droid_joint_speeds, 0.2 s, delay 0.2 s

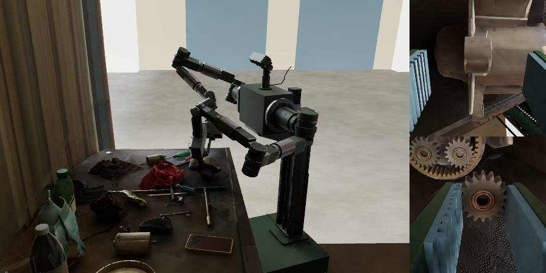R joints 23 83 -21 -126 42 44 95, 328 0 91, 36 65 -67, 83 -55 -9, 23. L joints -6 61 -12 -98 -118 85 -43, 408 162 128, -23 -39 -89, -45 -77 46, 50. Camera 947 1676 818, -32 -88 -34, -94 34 0

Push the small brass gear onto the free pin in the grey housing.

[-0.30, 0.06, 0.13, -0.11, -0.48, 0.41, 0.22, 1.00, 0.00, 0.00, 0.00, 0.00, 0.00, 0.00, 0.00, 0.41]
